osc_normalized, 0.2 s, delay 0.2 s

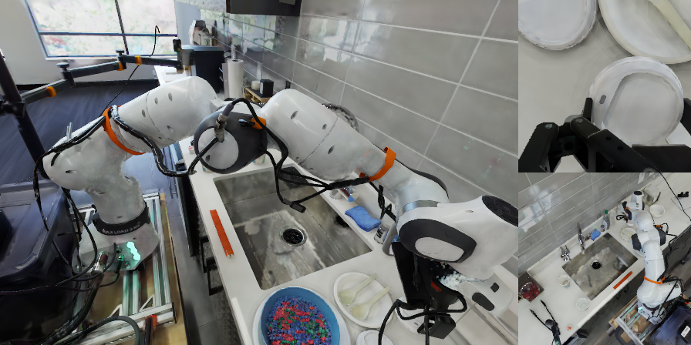R 624 -459 56, 0 2 -100, 54 84 2, 81. Camera 129 -602 657, 33 76 -56, 93 -36 5

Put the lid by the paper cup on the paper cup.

[0.002, 0.003, 0.001, 0.000, 0.000, 0.000, -0.37]
